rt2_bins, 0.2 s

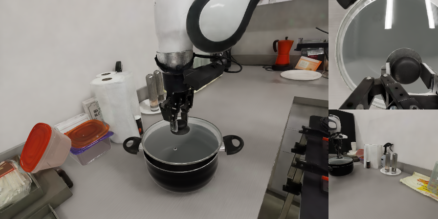R 507 251 175, -1 3 -100, 2 100 3, 45. Camera 251 594 445, 60 -66 -45, -77 -62 -12

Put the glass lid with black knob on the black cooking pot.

0 129 131 125 129 128 128 240
